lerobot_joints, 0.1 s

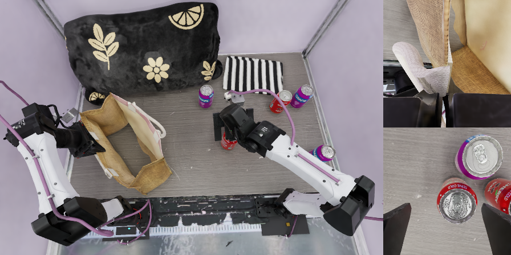R joints 42 81 68 -43 20 30, 279 -108 161, 61 9 -79, 11 -99 -3, 86. L joints 30 82 83 -88 24 1, 210 351 209, 24 -33 -91, 44 -81 40, 3. Camera -1 36 910, 37 0 -93, -4 -100 -2
{"right_j1.pos": 41.7, "right_j2.pos": 81.1, "right_j3.pos": 68.1, "right_j4.pos": -43.3, "right_j5.pos": 19.7, "right_j6.pos": 30.1, "right_grip.pos": 100, "left_j1.pos": 29.6, "left_j2.pos": 82.4, "left_j3.pos": 83.2, "left_j4.pos": -88.5, "left_j5.pos": 23.6, "left_j6.pos": 0.7, "left_grip.pos": 4}

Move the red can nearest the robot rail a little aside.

{"right_j1.pos": 41.6, "right_j2.pos": 81.0, "right_j3.pos": 65.8, "right_j4.pos": -44.1, "right_j5.pos": 21.9, "right_j6.pos": 31.7, "right_grip.pos": 100, "left_j1.pos": 29.5, "left_j2.pos": 82.9, "left_j3.pos": 84.7, "left_j4.pos": -88.1, "left_j5.pos": 22.3, "left_j6.pos": 5.6, "left_grip.pos": 0}
